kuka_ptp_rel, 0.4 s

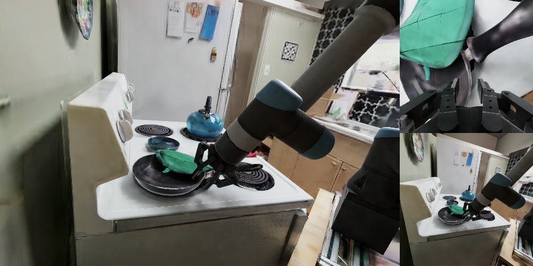R joints -138 -64 123 -174 -105 119, 388 438 45, 48 8 -88, -86 -15 -48, 30. Camera 134 823 323, 57 -76 -31, -76 -63 14

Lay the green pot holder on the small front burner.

PTP_REL {A1 4.39, A2 -2.42, A3 -6.09, A4 14.60, A5 -10.39, A6 20.79}
GRIP(55.6)
